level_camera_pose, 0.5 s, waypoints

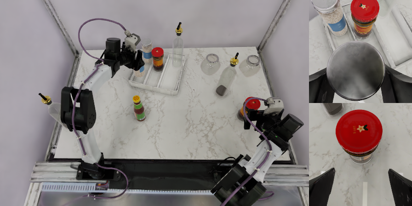R 409 839 394, -2 46 89, 100 0 2, 84. L -123 771 693, 57 48 67, 77 -2 -64, 60. Camera 949, -5 87 50, 100 5 0
R602710349498546589600500502084 L469693423557548567577498436060

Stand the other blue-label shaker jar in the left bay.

L472692443543547577587500451019
